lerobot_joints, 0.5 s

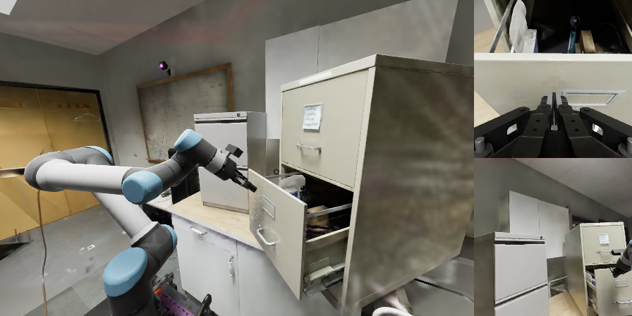R joints -250 -128 129 -135 -66 -23, 341 -261 395, 59 -46 -66, -61 -79 0, 2. Camera -182 -535 642, 82 52 -22, 53 -85 -4
{"j1.pos": -250.2, "j2.pos": -127.8, "j3.pos": 129.2, "j4.pos": -135.1, "j5.pos": -66.4, "j6.pos": -22.8, "grip.pos": 2}

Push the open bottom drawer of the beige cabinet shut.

{"j1.pos": -247.3, "j2.pos": -122.9, "j3.pos": 128.8, "j4.pos": -142.1, "j5.pos": -67.9, "j6.pos": -19.9, "grip.pos": 0}
